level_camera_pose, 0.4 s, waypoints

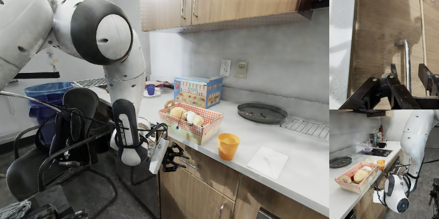R 85 497 606, 87 47 12, -39 83 -40, 38. Camera 587, -1 36 93, 100 2 0
R521624401587547512461583460038

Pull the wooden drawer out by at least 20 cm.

R522626402585551512457581461038
